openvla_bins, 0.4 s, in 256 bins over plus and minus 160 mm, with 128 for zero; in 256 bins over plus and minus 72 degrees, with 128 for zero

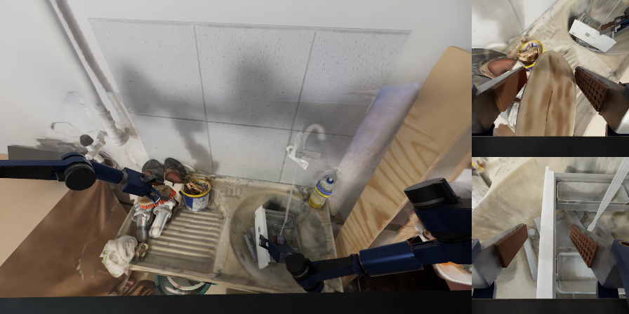R 144 365 919, -25 -2 97, 95 19 25, 60. L -282 139 814, 49 37 79, 52 61 -60, 66. Base. Camera 895, 0 -71 -71

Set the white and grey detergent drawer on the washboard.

120 126 160 128 128 129 204 128 132 134 128 128 128 186 128 128 128
